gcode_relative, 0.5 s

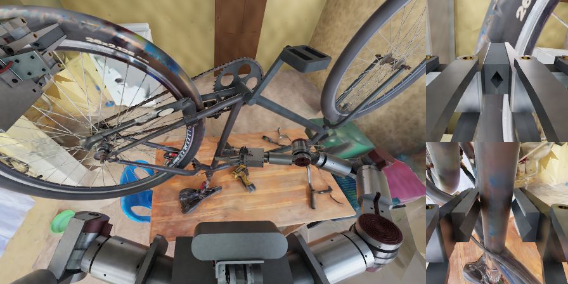R 390 8 382, 23 95 -21, 94 -27 -19, 31. L 272 319 914, 100 6 0, 1 -9 -100, 0. Camera -60 46 1019, 64 -1 -77, -1 -100 1

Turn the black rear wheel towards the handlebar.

T1 G91 G1 X0.0 Y0.0 Z0.0 A0.0 B0.0 C0.0 S19.7
T2 G91 G1 X8.5 Y-27.3 Z-7.1 A0.3 B0.2 C-1.7 S0.0
